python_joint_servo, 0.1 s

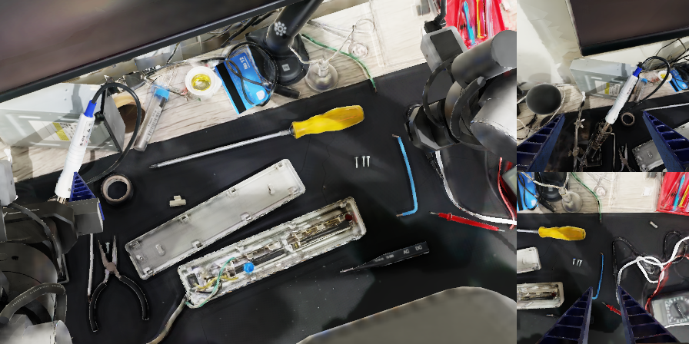R joints -24 -47 9 -118 -47 99 -56, 373 -279 134, 31 5 -95, 1 -100 -4, 35. L joints -8 10 7 -137 16 84 93, 441 215 218, 80 -14 -59, -18 -98 -1, 103. Camera 126 47 1077, 27 -9 -96, -33 -94 0
right.servo_j([-0.414, -0.827, 0.158, -2.068, -0.826, 1.735, -0.979])
right.gripper.move(0.035)
left.servo_j([-0.146, 0.173, 0.123, -2.391, 0.274, 1.457, 1.620])
left.gripper.move(0.103)

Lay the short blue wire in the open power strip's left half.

right.servo_j([-0.562, -0.829, 0.338, -1.880, -0.909, 1.776, -0.869])
right.gripper.move(0.034)
